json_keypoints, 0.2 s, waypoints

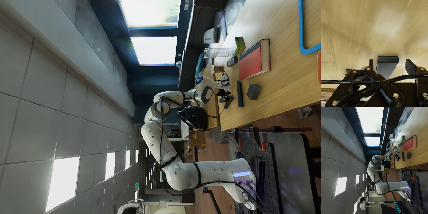R 480 373 20, -22 54 -81, -93 -37 0, 66. Camera 193 -828 516, 18 98 4, 0 4 -100
{"arm": {"points": [506.3, 308.2, 118.0, 520.0, 388.8, 20.2, 440.3, 356.8, 20.3]}}

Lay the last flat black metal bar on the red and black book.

{"arm": {"points": [507.8, 303.1, 139.2, 522.2, 383.7, 41.4, 441.9, 351.8, 41.4]}}
